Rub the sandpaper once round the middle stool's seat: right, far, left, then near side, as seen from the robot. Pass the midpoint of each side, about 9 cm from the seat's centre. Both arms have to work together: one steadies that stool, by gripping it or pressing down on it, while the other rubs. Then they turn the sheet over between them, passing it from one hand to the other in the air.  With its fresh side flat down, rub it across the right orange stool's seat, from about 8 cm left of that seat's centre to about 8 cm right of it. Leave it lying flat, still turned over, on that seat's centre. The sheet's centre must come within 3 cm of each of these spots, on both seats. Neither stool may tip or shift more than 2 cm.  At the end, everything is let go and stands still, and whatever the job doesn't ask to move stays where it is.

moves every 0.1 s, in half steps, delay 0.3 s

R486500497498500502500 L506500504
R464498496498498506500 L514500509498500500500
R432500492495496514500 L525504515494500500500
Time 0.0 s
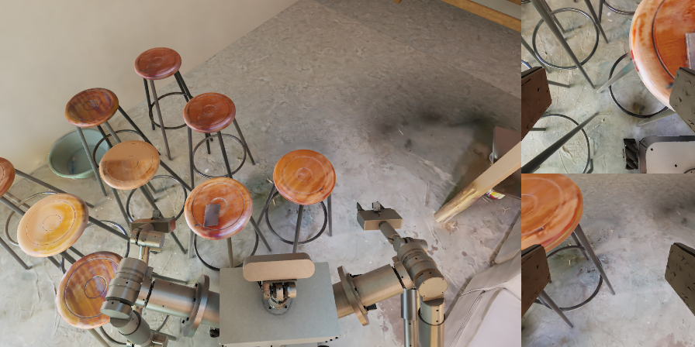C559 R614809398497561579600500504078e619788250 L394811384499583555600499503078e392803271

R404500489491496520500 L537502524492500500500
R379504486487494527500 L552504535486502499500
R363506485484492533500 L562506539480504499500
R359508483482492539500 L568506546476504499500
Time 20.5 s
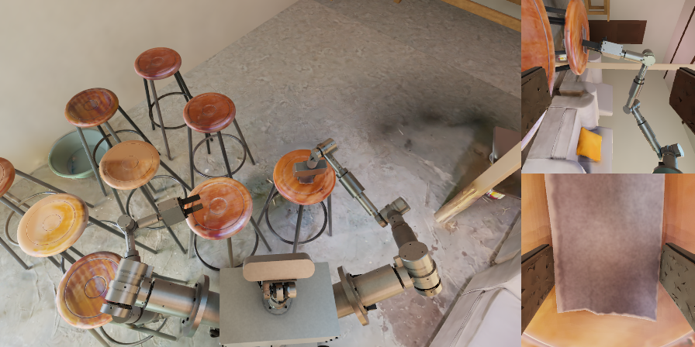C559 R557842454500598522599498512068e617780371 L432810406591502541502400501078e392807289

R552498507494502494490
R532498506
R498500500
R476502497
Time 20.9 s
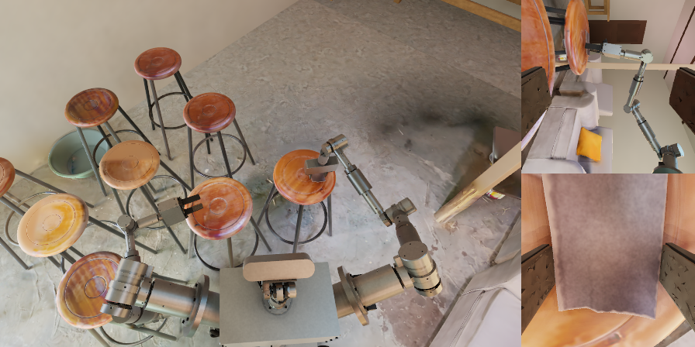C559 R571841456505598517599493512068e621779371 L432810406591502541502400501078e392807289

R452502494502500504490
R434504491502498508490
R430504490502498508490e458514492
R430502492502498508490e456514492
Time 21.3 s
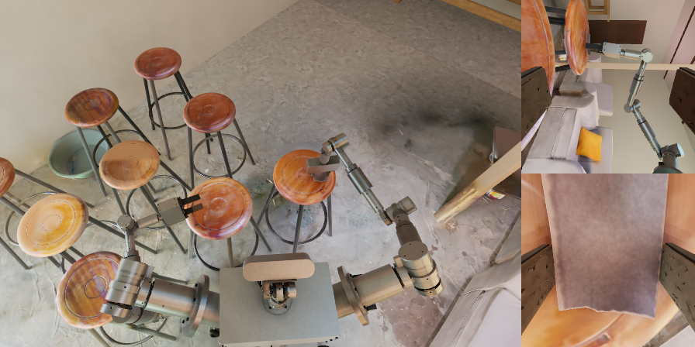C559 R572842456506598517599492509068e620779371 L432810406591502541502400501078e392807289

R450504493
R470502494502500502490
R484500497
R496500500
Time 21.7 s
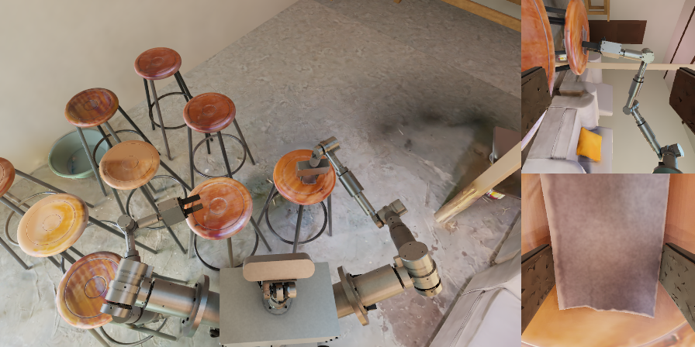C559 R558843454501598517599498510067e613781370 L432810406591502541502400501078e392807289

hold
hold
R500500500500500500514
R500500500500500500512
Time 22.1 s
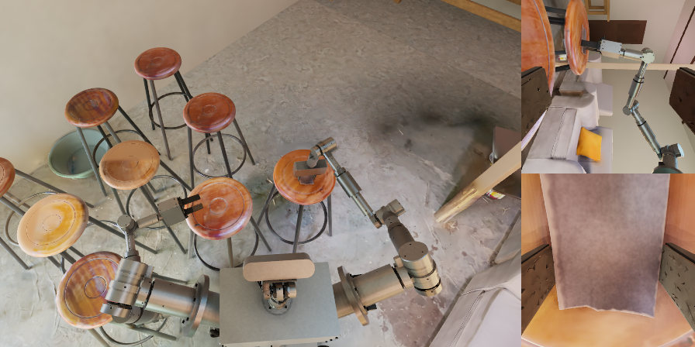C559 R556843454500598518600498509067e612782370 L432810406591502541502400501078e392807289

hold
hold
hold
hold
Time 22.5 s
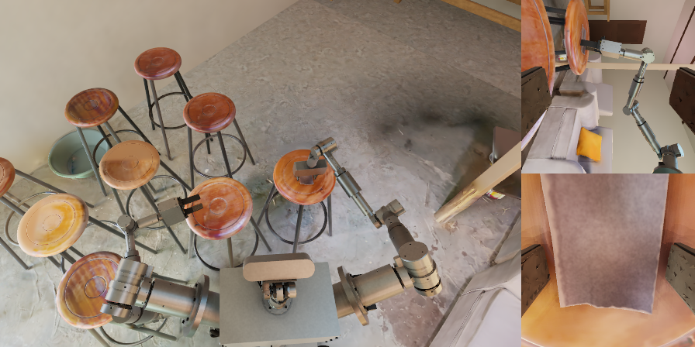C559 R556843454500598518600498509079e612782370 L432810406591502541502400501078e392807289

R498484498
R500468496
R501438484
R503414474
R506418464
R506430454
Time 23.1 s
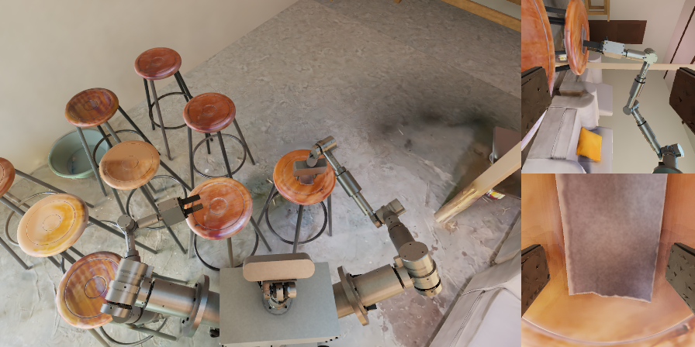C559 R555839452500598518599498510079e612781370 L432810406591502541502400501078e392807289

R504454464e501508490
R503474478e495510490
R501488490
hold
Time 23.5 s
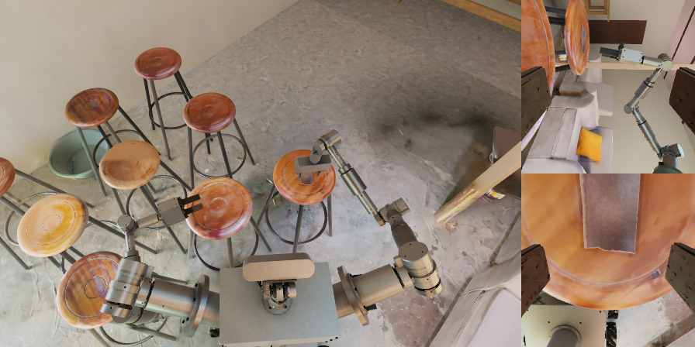C559 R555821445499598519599499510079e615780371 L432810406591502541502400501078e392807289

hold
hold
hold
hold
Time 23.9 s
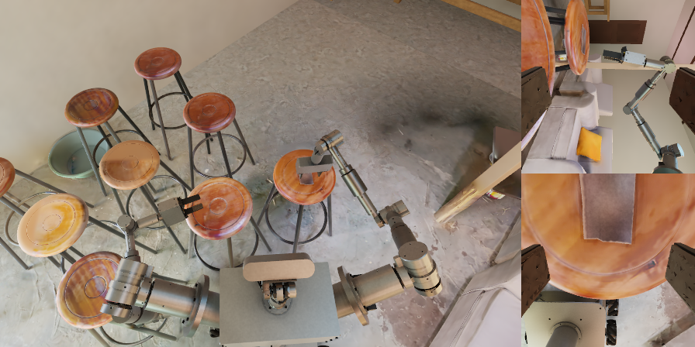C559 R556819443500598519599498510079e615781370 L432810406591502541502400501078e392807289

hold
hold
hold
hold
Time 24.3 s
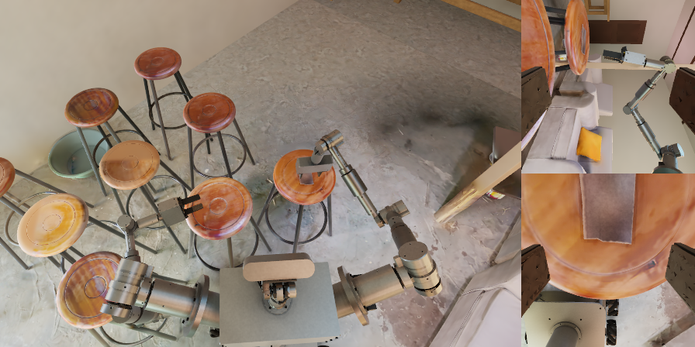C559 R556819443500598519599498510079e615781370 L432810406591502541502400501078e392807289

hold
hold
hold
hold
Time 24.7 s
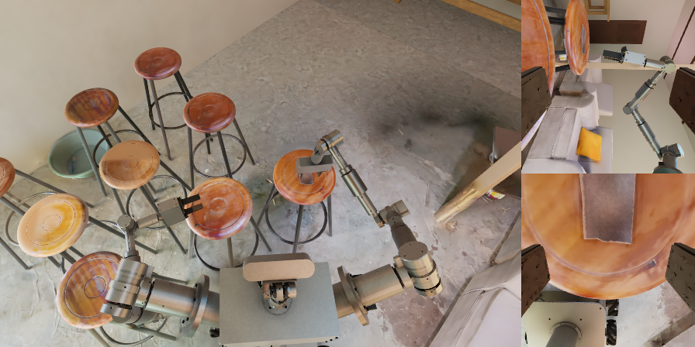C559 R556819443500598519599498510079e615781370 L432810406591502541502400501078e392807289

done
